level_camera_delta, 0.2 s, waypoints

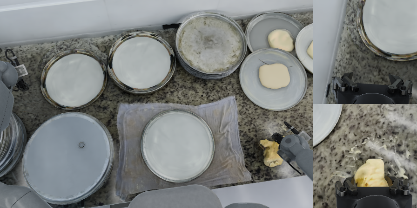R 599 1271 240, 28 93 25, 66 0 -75, 76. L -611 1121 523, -19 88 43, 35 47 -81, 89. Camera 1284, 0 95 33, 100 0 0

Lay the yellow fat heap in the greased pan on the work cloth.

R493458499502501500496 L500500500500500500501
